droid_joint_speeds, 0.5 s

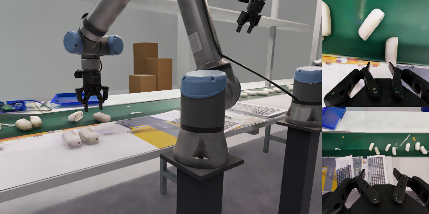R joints -71 -55 -113 -77 82 15, 376 -359 415, 45 0 -89, 2 -100 1, 87. L joints -66 -109 -110 -51 90 17, 550 409 63, 0 0 -100, 11 -99 0, 61. Camera -425 738 275, 80 -56 -20, -58 -82 0

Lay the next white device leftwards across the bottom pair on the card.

[0.00, 0.00, 0.00, 0.00, 0.00, 0.00, 0.00, -0.12, -0.09, 0.10, 0.00, 0.01, -0.13, 0.30]
